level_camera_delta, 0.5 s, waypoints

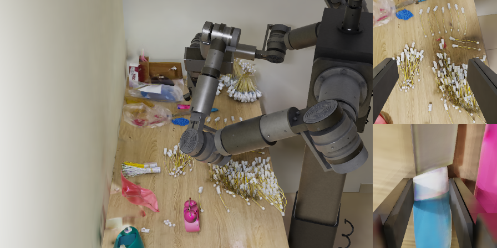R 42 1346 2014, 0 100 0, -21 0 98, 23. L 80 937 1605, 7 82 57, 99 0 -13, 47. Camera 1361, 0 58 82, 100 0 0

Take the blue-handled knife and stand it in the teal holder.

R531496506500500500487 L500500500500500500501
